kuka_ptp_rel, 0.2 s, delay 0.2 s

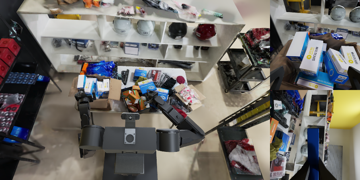R joints -20 44 41 -110 45 12 7, 452 -131 348, 80 59 -14, 10 10 99, 9. L joints -1 -16 18 126 17 3 -58, 399 353 403, 93 16 -32, 17 -99 0, 99. Camera -174 -9 1439, 50 -1 -87, 2 -100 2

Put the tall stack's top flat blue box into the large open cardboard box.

R: PTP_REL {A1 -2.96, A2 -3.34, A3 1.77, A4 -0.40, A5 0.16, A6 3.55, A7 1.34}
R: GRIP(0.0)
L: PTP_REL {A1 -0.93, A2 -2.31, A3 3.65, A4 -1.64, A5 2.44, A6 -0.03, A7 0.69}
